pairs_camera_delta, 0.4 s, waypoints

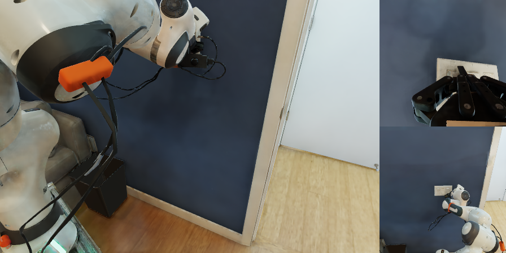R -5 -289 909, 10 2 99, -99 -5 10, 0. Camera 636, -1 -83 -55

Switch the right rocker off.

position x=+2 y=-1 z=+2 rotation rx=-0.2 ry=+1.1 rz=+0.9 grip=+1
